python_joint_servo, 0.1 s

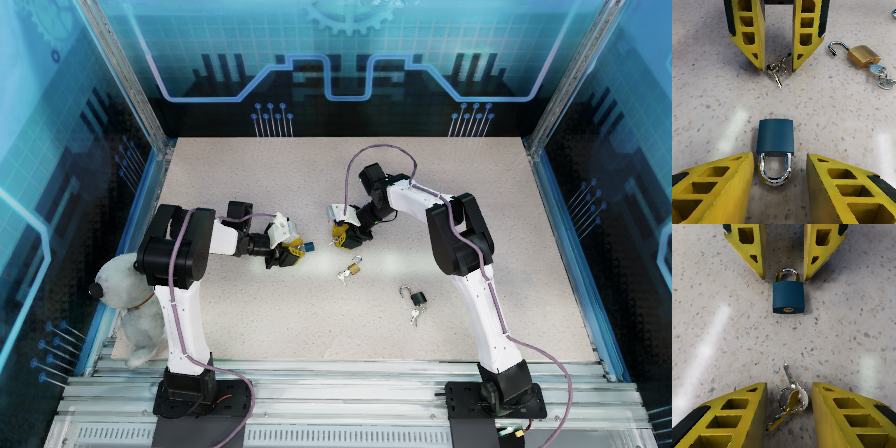R joints 26 142 108 -44 -46 -73, 397 25 13, -20 71 -68, 97 26 -2, 25. L joints -6 119 52 9 55 51, 368 126 12, 20 -84 -50, -97 -24 2, 32. Camera -166 19 938, 55 1 -83, 1 -100 -1
right.servo_j([0.454, 2.486, 1.885, -0.767, -0.799, -1.281])
right.gripper.move(0.025)
left.servo_j([-0.108, 2.076, 0.906, 0.153, 0.960, 0.895])
left.gripper.move(0.032)

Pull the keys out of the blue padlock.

right.servo_j([0.444, 2.365, 1.794, -0.763, -0.785, -1.237])
right.gripper.move(0.023)
left.servo_j([-0.112, 1.964, 0.930, 0.013, 0.952, 0.852])
